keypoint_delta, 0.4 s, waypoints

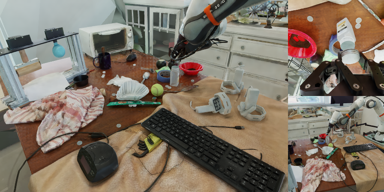R 156 361 947, -22 90 39, -87 0 -50, 43. Camera 509, -2 52 85, 100 3 0

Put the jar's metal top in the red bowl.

R588501615478499484545499529
